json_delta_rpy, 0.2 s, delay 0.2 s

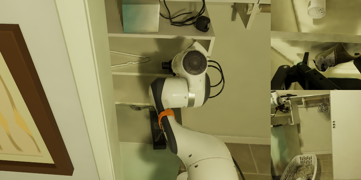R 586 -553 1022, 56 -54 -63, 69 72 1, 82. Camera 116 116 1643, 54 -49 -69, -69 -73 -1

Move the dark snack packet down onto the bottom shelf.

{}
